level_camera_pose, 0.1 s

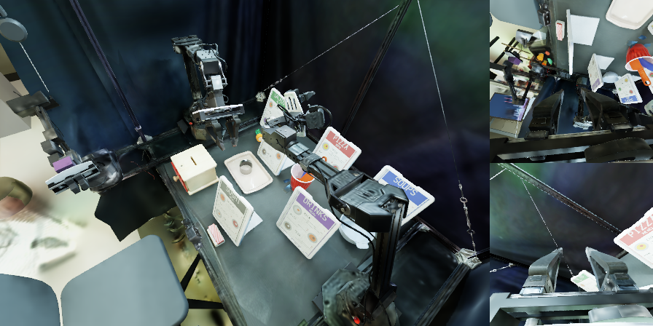R 231 406 608, 75 -4 66, 34 88 -33, 46. L -49 428 426, 19 78 -59, 75 28 60, 35. Camera 772, 0 77 64, 100 0 0
R558601402575496566534588467046 L488607357519578441575528560035

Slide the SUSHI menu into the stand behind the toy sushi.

done
